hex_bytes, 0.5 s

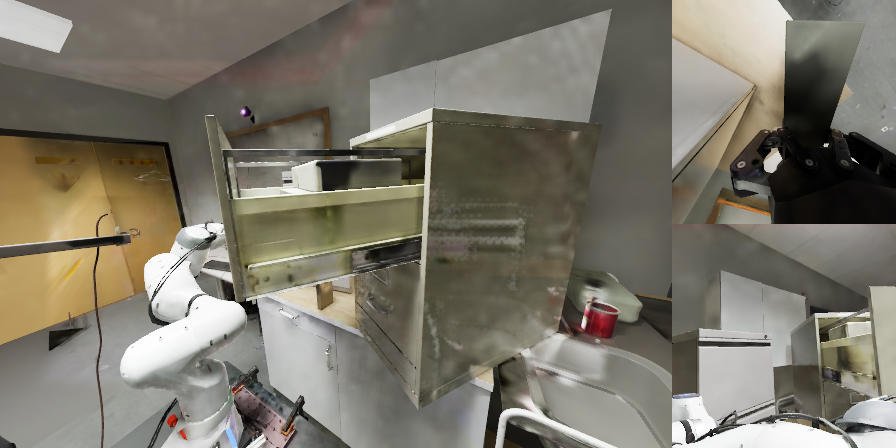R -403 510 1226, -1 97 22, -99 2 -10, 55. Camera 651, -1 23 97, 100 5 0

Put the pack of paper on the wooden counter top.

7FA7FE7F37F57FD7F9012
